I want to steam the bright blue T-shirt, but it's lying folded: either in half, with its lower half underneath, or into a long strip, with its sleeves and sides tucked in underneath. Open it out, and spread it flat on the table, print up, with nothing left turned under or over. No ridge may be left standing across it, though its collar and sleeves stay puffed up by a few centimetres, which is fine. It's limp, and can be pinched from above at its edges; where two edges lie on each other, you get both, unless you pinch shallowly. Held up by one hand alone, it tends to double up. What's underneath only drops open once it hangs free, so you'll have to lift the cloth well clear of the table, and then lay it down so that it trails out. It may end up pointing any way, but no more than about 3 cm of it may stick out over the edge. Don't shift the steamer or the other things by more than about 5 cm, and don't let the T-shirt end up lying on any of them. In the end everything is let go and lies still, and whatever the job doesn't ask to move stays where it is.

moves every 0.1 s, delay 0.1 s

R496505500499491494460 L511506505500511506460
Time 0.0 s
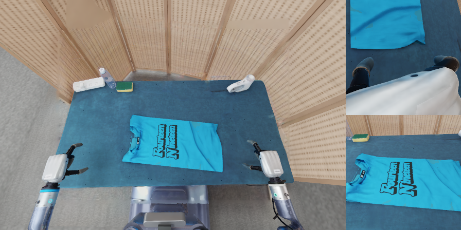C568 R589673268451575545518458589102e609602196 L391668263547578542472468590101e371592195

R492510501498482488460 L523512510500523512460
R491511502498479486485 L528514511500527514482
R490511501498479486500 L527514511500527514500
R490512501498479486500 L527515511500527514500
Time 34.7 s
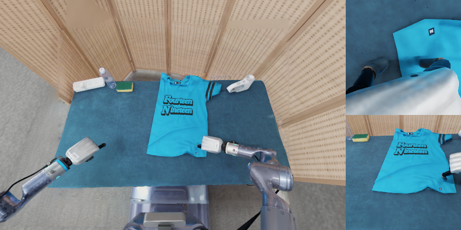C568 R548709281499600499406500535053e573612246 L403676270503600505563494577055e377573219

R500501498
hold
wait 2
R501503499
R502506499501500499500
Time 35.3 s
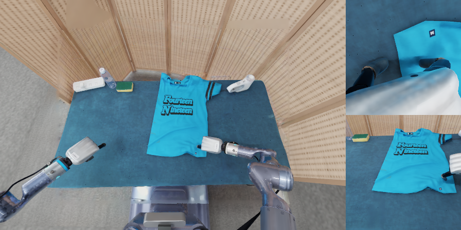C568 R548709281499600499406500534053e573613245 L403676270503600505563494577055e377573219

R502505499
R501505500
R501506500
R501507500
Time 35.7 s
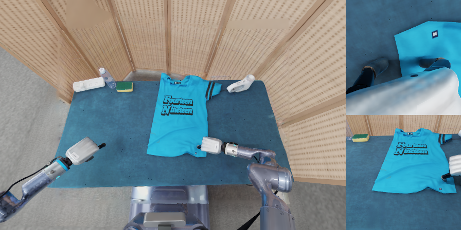C568 R548711280500600500406500534053e573614244 L403676270503600505563494577055e377573219

R501508500
R500500500
R500500500500500500500
R500500501
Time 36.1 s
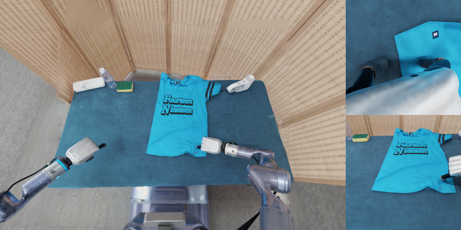C568 R548712281499600500406499534054e573616244 L403676270503600505563494577055e377573219

hold
hold
hold
R501503500500500500460
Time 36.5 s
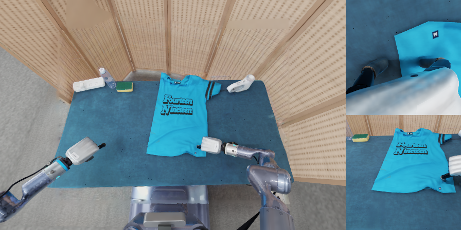C568 R548712281499600500406499534054e574617243 L403676270503600505563494577055e377573219

R501506500500500500460
R501508499500500500468
R500504499500500500486
R500502499
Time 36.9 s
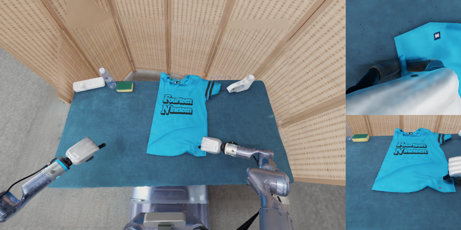C568 R548713281499600501406498534008e574619241 L403676270503600505563494577055e377573219

hold
hold
hold
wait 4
R489497491
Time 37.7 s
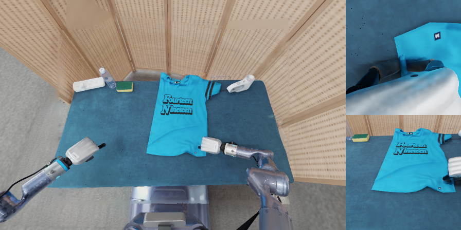C568 R548714281499600500406499534007e573617243 L403676270503600505563494577055e377573219

R477493482499501499497
R475491482
R474492487499502500497
R470494488501504500497
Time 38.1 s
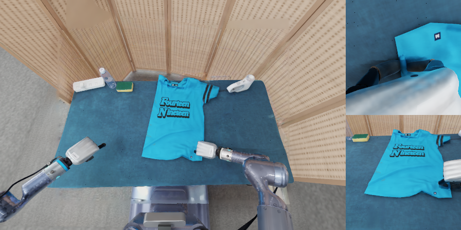C568 R537712272501600499406501535007e567609249 L403676270503600505563494577055e377573219

R471494489500503501497
R471495491500505501497
R468497492501508501497
R472498492500507502497
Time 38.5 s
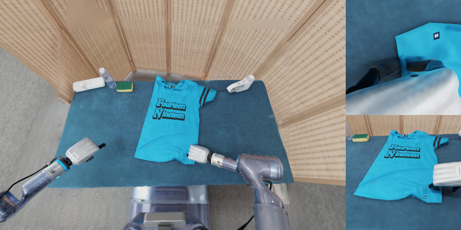C568 R527711268501600500409501541007e561606252 L403676270503600505563494577055e377573219

R471498496500510501497
R467498497500514500497
R474498498500510501497
R478499501500511501497e495504500
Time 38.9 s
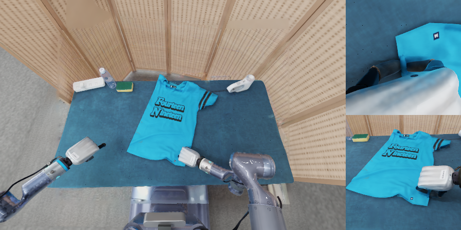C568 R516711265501600499415501552007e556607253 L403676270503600505563494577055e377573219

R474499503500515501497e493507499
R470498502499517502497
R472499504500517501497
R474498507500517501497
